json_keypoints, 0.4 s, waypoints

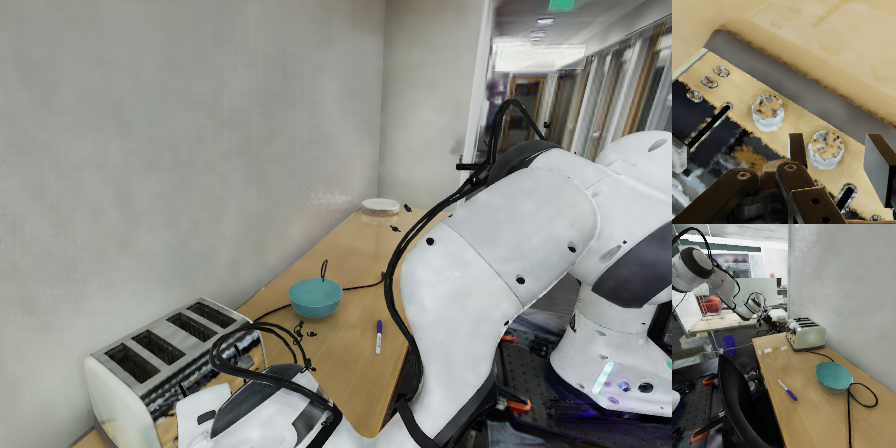R 627 372 95, 48 -59 -65, 16 79 -60, 38. Camera 317 685 621, 32 -88 -34, -94 -34 0
{"arm": {"points": [570.2, 442.7, 173.2, 622.8, 349.4, 112.0, 631.9, 394.8, 77.7]}}

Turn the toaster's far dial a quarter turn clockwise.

{"arm": {"points": [618.3, 412.2, 134.3, 671.0, 318.5, 73.5, 679.7, 364.3, 38.4]}}
